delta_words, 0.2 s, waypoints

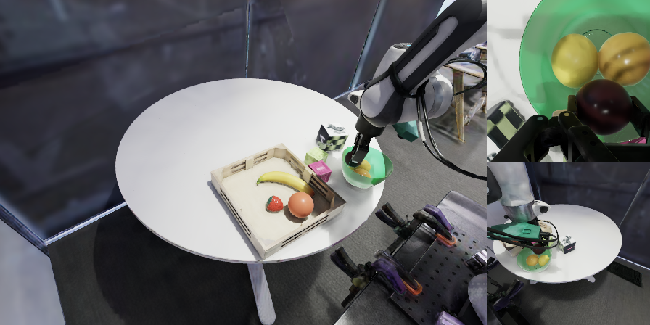R 362 534 563, -1 100 1, -38 1 -92, 54. Camera 613, 1 70 71, 100 -2 0

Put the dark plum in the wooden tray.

R left 4 up 40 near 6 tipnear 1 cw 2 tipright 1 close 40
